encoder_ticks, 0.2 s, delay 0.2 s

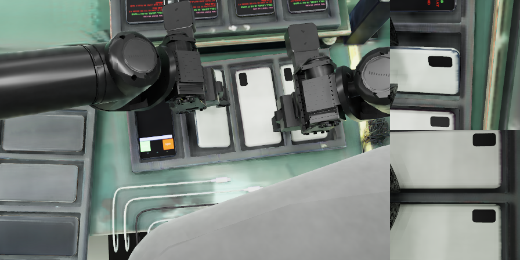R joints -63 -44 103 -101 -133 21 -57, 316 -148 29, 2 0 -100, 4 -100 0, 11. L joints -72 26 -112 -89 150 9 50, 365 10 44, 3 -16 -99, 5 -98 17, 45. Camera 150 46 929, 19 -1 -98, -8 -100 0
1336,1548,3217,903,538,2282,1395,11,1227,2342,774,1032,3757,2153,2613,45

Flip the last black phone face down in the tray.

1336,1548,3217,903,538,2282,1395,0,1261,2321,786,1073,3736,2168,2622,55
